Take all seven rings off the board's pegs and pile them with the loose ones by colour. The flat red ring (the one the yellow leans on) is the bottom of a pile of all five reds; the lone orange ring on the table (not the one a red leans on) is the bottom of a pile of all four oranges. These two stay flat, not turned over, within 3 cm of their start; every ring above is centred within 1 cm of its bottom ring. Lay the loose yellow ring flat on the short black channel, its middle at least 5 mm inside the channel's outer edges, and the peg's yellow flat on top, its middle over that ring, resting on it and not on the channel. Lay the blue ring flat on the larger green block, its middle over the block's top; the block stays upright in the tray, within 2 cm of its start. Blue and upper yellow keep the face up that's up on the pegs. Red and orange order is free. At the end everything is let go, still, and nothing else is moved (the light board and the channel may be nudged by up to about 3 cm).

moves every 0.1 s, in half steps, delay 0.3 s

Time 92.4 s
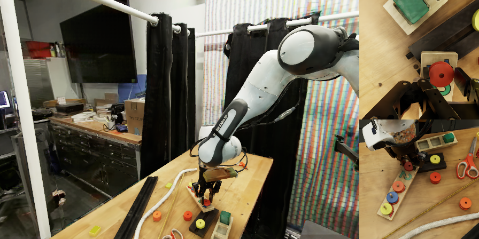C515 R523641413497599489407493464035e582493362

R513474487494502500490
R511486485494502500490
R509492485494502500490
R509492485494502500490
R509492487494502500490
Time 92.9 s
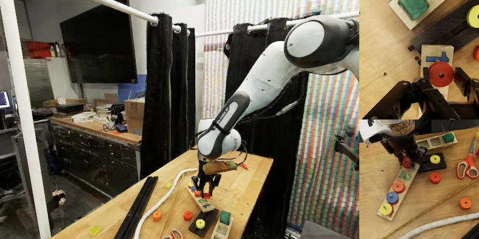C515 R523634415498600491407495464035e584490359

R507492489
R505492492
R502494496
hold
hold
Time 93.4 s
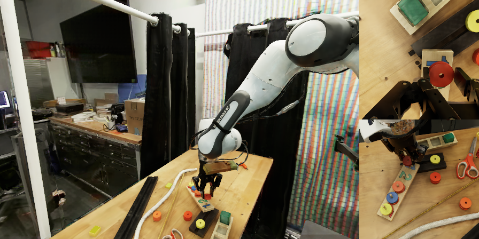C515 R524634413498599488406494465035e584489358

hold
hold
hold
hold
R486492497
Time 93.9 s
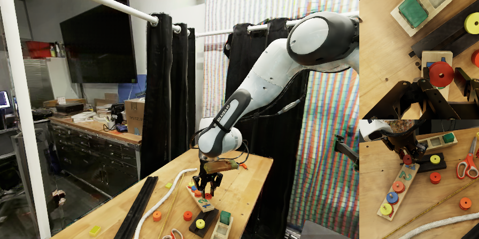C515 R524633412498599488407494465035e585489358

R473482492
R447480480506500498490
R426480472510502497490
R422484470510502497490
R418498469514502495490
R420510476516502495490
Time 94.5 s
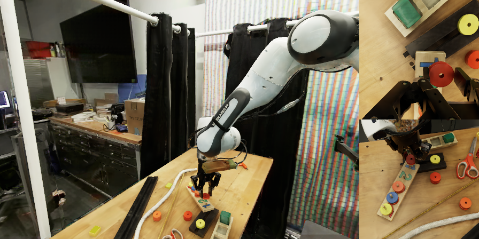C515 R519631410498599488407493464035e583488356

R437516489516504495490
R450538500516504495490
R461554509514504497490
R469560516512504497490
R474564518510502499490
